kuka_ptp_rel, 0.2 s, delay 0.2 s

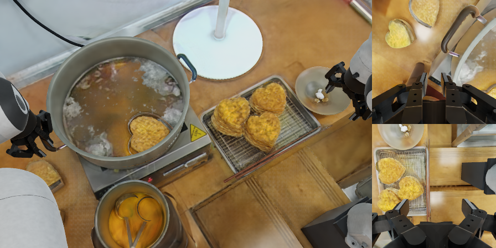R joints -1 -40 0 -154 0 112 46, 322 -372 426, -4 -1 -100, -100 1 4, 85. L joints -17 23 18 -92 -8 103 -75, 620 347 389, -17 -1 -98, 53 -84 -8, 24. Camera 196 171 1182, 34 -20 -92, -51 -86 0

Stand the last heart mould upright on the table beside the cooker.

L: PTP_REL {A1 -0.83, A2 0.08, A3 -1.13, A4 0.20, A5 -0.15, A6 -0.59, A7 0.20}
L: GRIP(23.5)
